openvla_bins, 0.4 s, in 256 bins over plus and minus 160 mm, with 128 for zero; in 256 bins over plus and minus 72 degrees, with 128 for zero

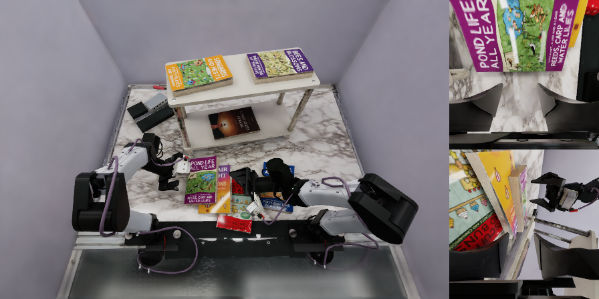R 44 113 812, -92 16 36, -39 -47 -79, 61. L -185 120 859, 66 40 64, -3 86 -50, 80. Camera 851, 0 -49 -87

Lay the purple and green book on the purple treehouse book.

127 128 129 128 128 128 181 129 129 130 128 128 128 235
